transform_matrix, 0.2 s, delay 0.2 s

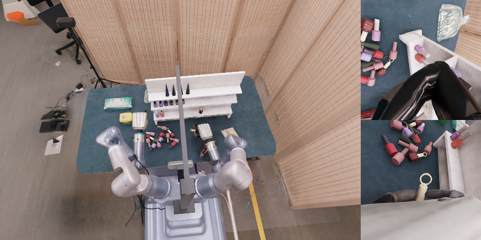R 378 -93 119, 30 73 -61, 85 8 52, 12, tips -9 96 109, -30 111 138, -36 77 107, -45 70 82, -59 66 70. L 418 204 248, 55 -31 -77, 82 3 57, 19, tips -1 92 112, 17 113 143, 21 79 91, 37 76 80, 50 77 62. Camera -143 14 1289, 46 -1 -89, -4 -100 0
right matrix: -0.429 0.852 0.300 0.378 0.674 0.080 0.735 -0.093 0.602 0.517 -0.609 0.119; gripper: 0.012; thumb: -0.009 0.096 0.109; index: -0.030 0.111 0.138; middle: -0.036 0.077 0.107; ring: -0.045 0.070 0.082; little: -0.059 0.066 0.070
left matrix: 0.154 0.820 0.551 0.418 0.950 0.031 -0.312 0.204 -0.273 0.572 -0.774 0.248; gripper: 0.019; thumb: -0.001 0.092 0.112; index: 0.017 0.113 0.143; middle: 0.021 0.079 0.091; ring: 0.037 0.076 0.080; little: 0.050 0.077 0.062

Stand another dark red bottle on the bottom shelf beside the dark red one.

right matrix: -0.242 0.785 0.570 0.427 0.522 -0.390 0.759 -0.162 0.818 0.481 -0.315 0.134; gripper: 0.000; thumb: -0.010 0.096 0.110; little: -0.059 0.066 0.069
left matrix: 0.154 0.820 0.551 0.417 0.950 0.031 -0.312 0.204 -0.273 0.572 -0.774 0.248; gripper: 0.024
